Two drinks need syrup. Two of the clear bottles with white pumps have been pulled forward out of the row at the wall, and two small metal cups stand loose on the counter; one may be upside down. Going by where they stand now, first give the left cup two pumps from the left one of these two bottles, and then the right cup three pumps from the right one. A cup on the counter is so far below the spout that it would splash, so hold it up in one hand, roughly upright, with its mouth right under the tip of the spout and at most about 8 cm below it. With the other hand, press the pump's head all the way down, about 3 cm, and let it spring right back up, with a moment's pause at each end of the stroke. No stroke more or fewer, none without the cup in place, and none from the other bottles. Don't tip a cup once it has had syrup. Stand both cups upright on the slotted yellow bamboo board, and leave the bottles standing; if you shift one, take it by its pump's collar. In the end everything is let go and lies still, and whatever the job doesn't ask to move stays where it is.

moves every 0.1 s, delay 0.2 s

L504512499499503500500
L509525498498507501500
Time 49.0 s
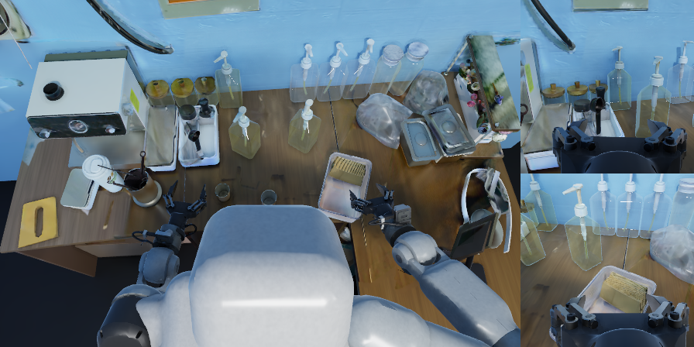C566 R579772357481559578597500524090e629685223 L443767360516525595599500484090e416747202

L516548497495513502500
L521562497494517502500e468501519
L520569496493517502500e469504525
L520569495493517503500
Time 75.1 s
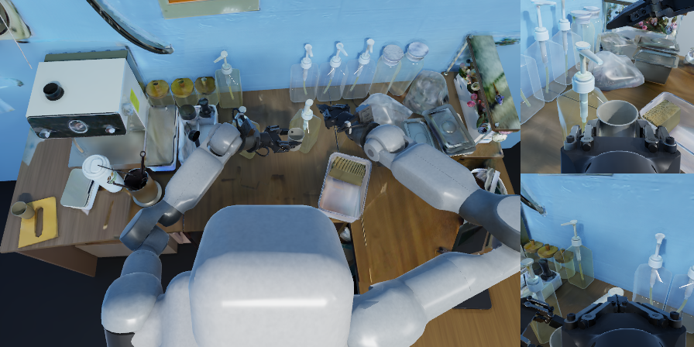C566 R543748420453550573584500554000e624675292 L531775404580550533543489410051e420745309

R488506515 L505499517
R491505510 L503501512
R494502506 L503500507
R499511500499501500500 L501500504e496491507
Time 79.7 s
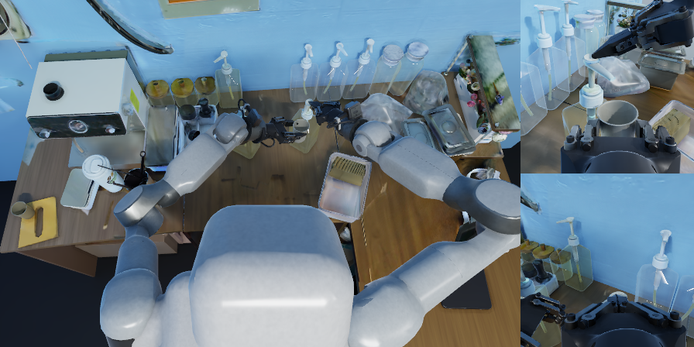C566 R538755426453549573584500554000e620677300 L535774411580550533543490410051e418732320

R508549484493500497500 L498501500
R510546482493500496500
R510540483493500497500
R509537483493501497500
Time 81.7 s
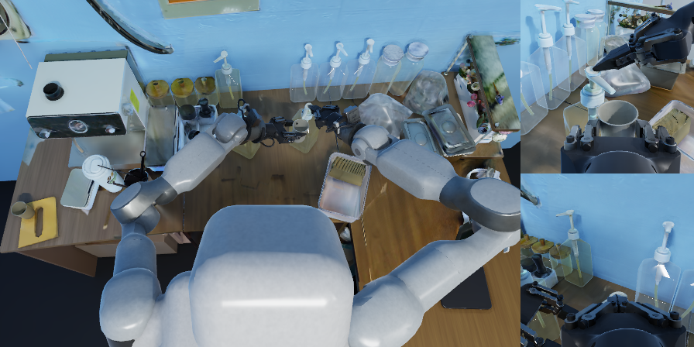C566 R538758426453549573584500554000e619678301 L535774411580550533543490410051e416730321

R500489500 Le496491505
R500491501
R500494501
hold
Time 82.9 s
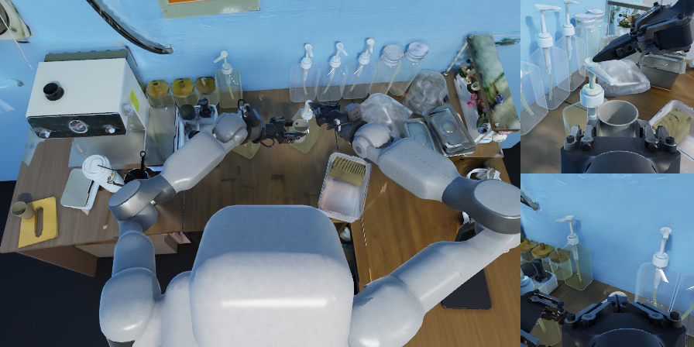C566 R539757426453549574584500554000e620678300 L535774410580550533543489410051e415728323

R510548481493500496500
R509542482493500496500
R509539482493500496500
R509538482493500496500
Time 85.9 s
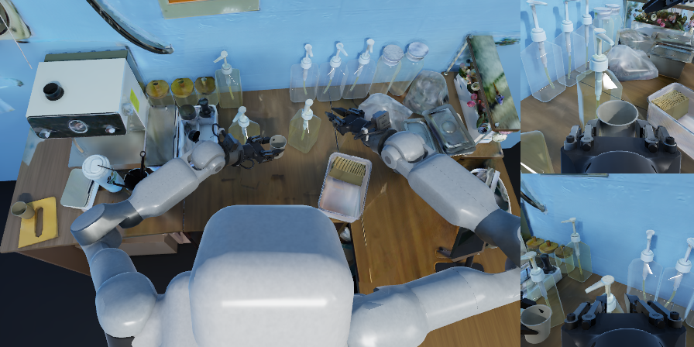C566 R555744409453550572584500555034e630677276 L512776395573551545557492418051e391730305

R521496486501502501537 L451506462501489500490
R507498493501500500521 L450506462501489500490
R503500498500500500509 L449505464501488500490
L449506463500488500490
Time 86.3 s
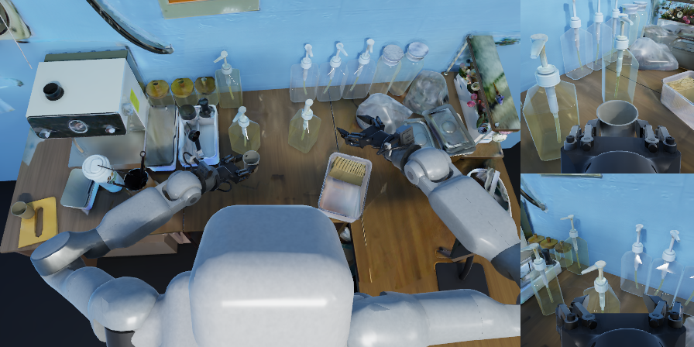C566 R566742399453550573584500554084e634681260 L489778382564550559570494429051e373725285

L449506463500489500490
L448507463501489500490
L448508464501488501490e482462463
L448509463500488501490e486460469
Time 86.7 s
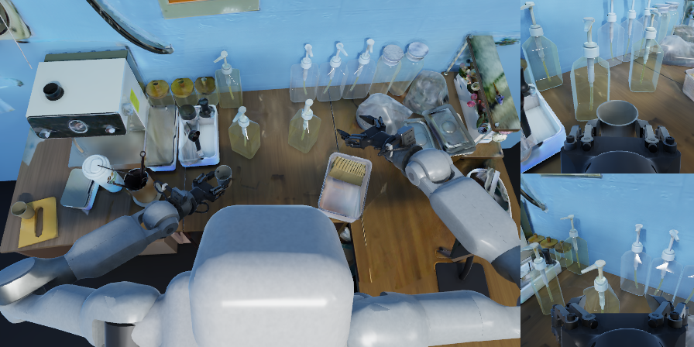C566 R566742398453550573584500554089e634681259 L463780369550548572583496445051e360710266

L448508463500488500490
L446509464500488501490
L447511463499488501490
L447511466499488501490
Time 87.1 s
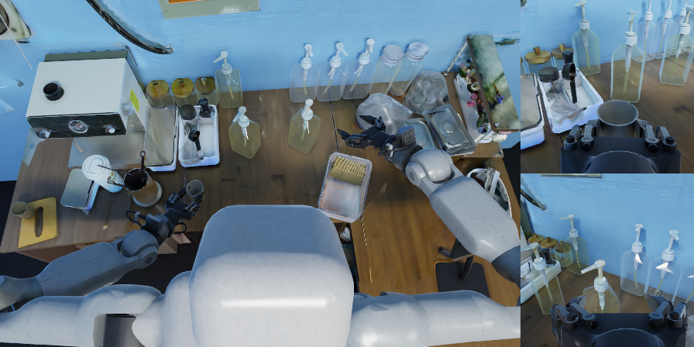C566 R566742398453550573584500554089e634681259 L439782356535546581592497462051e354693256

L445511469500488501490
L443511473500488501490
L440513476500488502490
L438512482500487502490
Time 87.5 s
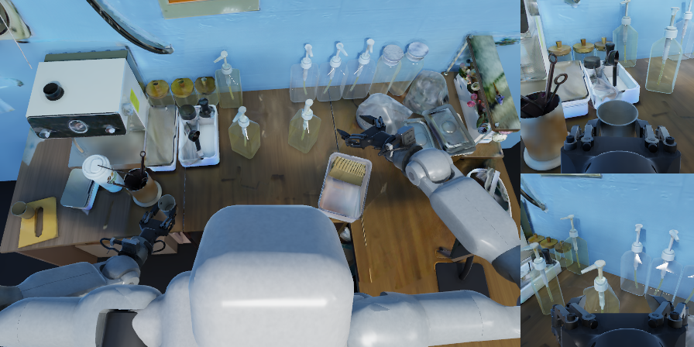C566 R566742399453550573584500554089e634681259 L416785345519545587598498479051e353680255

L436513485500487502490
L435512490500487502490
L434513492500486502490
L434511495501487502490
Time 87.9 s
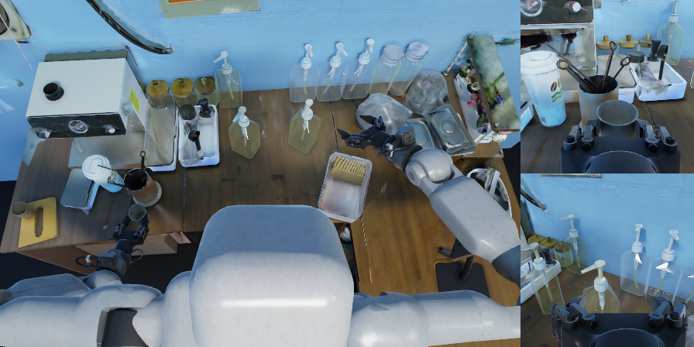C566 R566742399453550573584500554089e634681259 L390788341501544590600499499051e353674255

L434511495501487501490
L433509498501487501490
L432509500502486501490
L431509499502486502490
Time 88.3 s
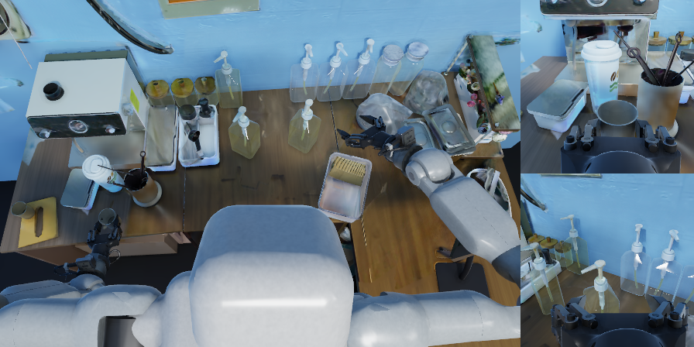C566 R566742399453550573584500554089e634681259 L364793340483544588598499519051e353675252

L435508499503487502490
L434507499503487502490
L433508499502487502490
L434508500502487503490
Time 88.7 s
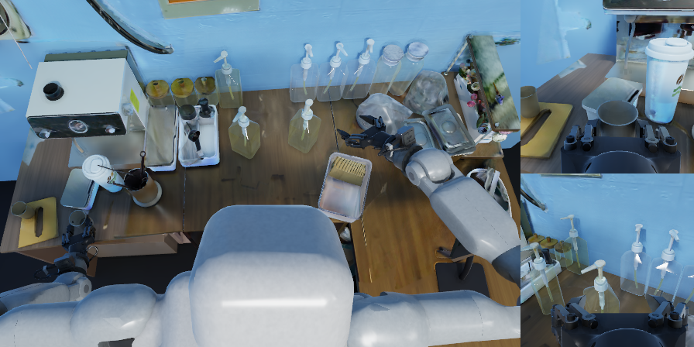C566 R566742399453550573584500554089e634681259 L340796340467542585593500536051e353679249

L435507500502488503490
L445509501500491501490
L469505500500496501490
L491502500
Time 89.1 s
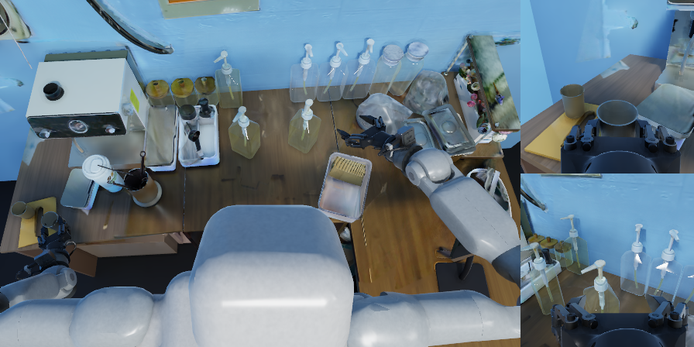C566 R566742399453550573584500554089e634681259 L314799340451541577585500553051e353682254

L499501498
hold
hold
hold
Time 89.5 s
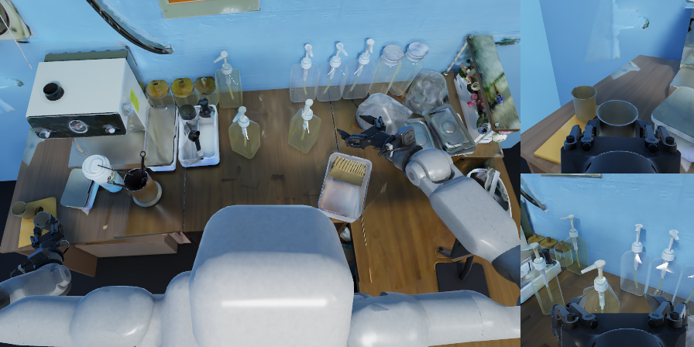C566 R566742399453550573584500554089e634681259 L310800341450540576583500555051e353684257

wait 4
L497502500
L494504500
L488506501
L486507501
L487506500
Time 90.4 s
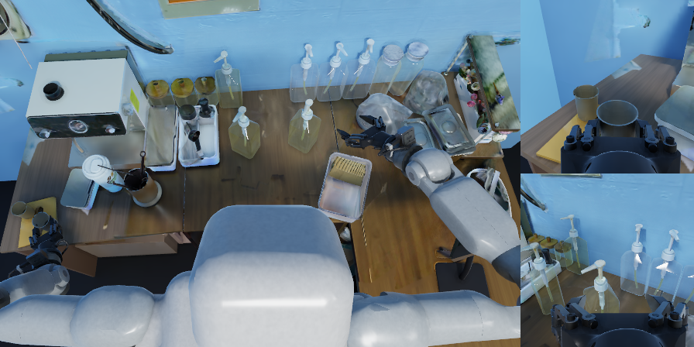C566 R566742399453550573584500554089e634681259 L308801341450541576584500555051e353684258

L491507499500501501490
L494508500
L495508500
L497506500
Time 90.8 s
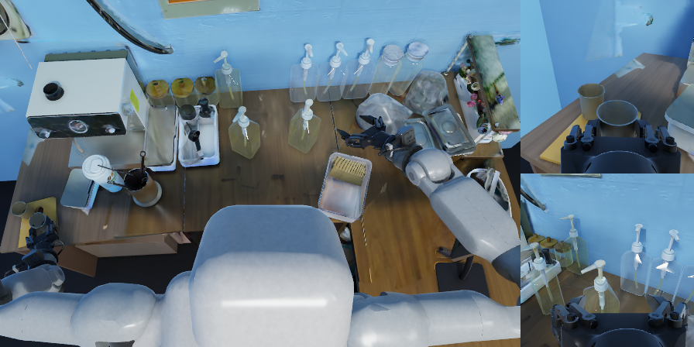C566 R566742399453550573584500554089e634681259 L303804341451541577584501554051e353687260

L499506500
L500507500
L501506500
L500504500
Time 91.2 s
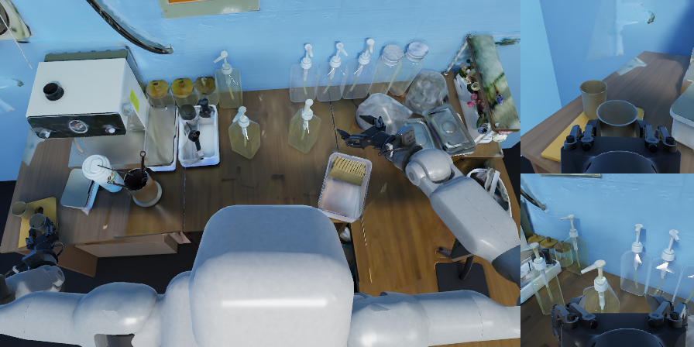C566 R566742399453550573584500554089e634681259 L302807341450540577584501554051e354690261

L500503500
L501503500
L501502500
hold
